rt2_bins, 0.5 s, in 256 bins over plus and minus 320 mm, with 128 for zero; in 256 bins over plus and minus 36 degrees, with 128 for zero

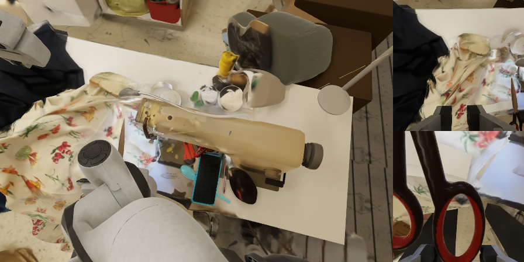R 238 191 98, -26 -4 -97, 23 -97 -2, 40. L 481 465 350, 0 0 -100, -1 -100 0, 15. Camera 256 -27 864, 29 7 -95, 24 -97 0

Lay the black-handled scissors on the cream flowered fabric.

0 166 155 126 136 102 67 255 128 128 128 128 128 128 202
